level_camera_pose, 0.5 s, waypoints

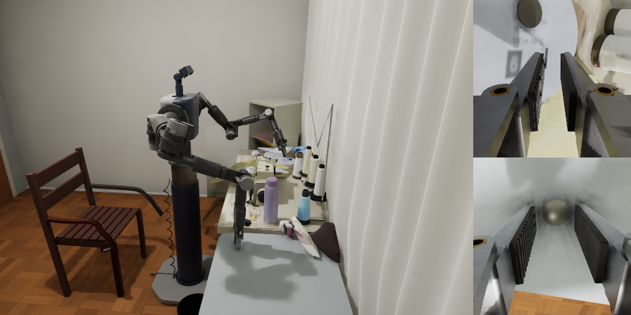R 3 844 1176, -6 100 -1, 16 0 -99, 31. L 359 765 2158, 28 71 -65, 29 -70 -65, 13. Camera 849, 0 34 94, 100 0 0
R501711544494600499516500401031 L590691789528571435529430435013

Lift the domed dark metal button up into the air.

R500711544494600499516500401026 L590691789528571435529430435016
